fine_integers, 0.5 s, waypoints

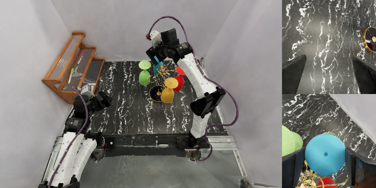R 457 -78 330, 71 40 -58, 64 -72 27, 75. L 222 251 197, 87 -15 -48, 9 -89 45, 88. Camera -126 8 851, 51 2 -86, 0 -100 -3
45666,-7763,33016,-24798,-11353,-13912,7483,22232,25065,19715,23916,4360,13612,8820

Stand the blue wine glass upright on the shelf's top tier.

44338,-8511,33209,-24699,-11197,-13794,5718,22239,25065,19735,23911,4356,13620,8820
